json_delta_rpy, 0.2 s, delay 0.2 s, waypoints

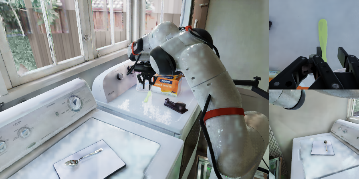R 464 -557 87, 1 -2 -100, 100 5 1, 36. Camera 130 475 606, 34 -83 -44, -93 -38 0

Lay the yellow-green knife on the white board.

{"arm": {"position": {"x": 2.0, "y": -20.8, "z": -6.0}, "rotation": {"roll": 1.0, "pitch": 0.7, "yaw": 2.0}, "grip": 0.41}}
